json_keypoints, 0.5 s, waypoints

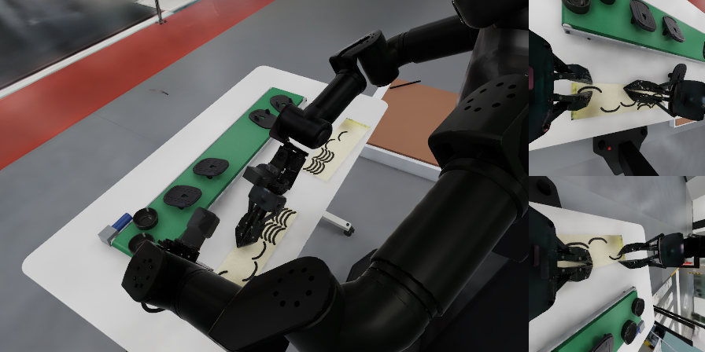R 408 220 19, 19 69 -70, 97 -26 0, 0. L 416 333 22, -2 -47 -88, -100 4 0, 19. Camera 113 645 799, 33 -62 -72, -88 -47 0
{"right": {"points": [385.6, 137.2, 102.4, 398.5, 222.8, 18.7, 417.8, 217.5, 18.7]}, "left": {"points": [418.5, 388.6, 127.9, 397.0, 333.4, 21.8, 435.5, 332.0, 21.7]}}

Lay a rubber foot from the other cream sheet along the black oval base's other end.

{"right": {"points": [386.5, 137.7, 93.1, 399.3, 223.6, 9.7, 418.6, 218.4, 9.6]}, "left": {"points": [418.9, 390.0, 119.5, 403.1, 334.3, 13.5, 430.4, 333.3, 13.5]}}
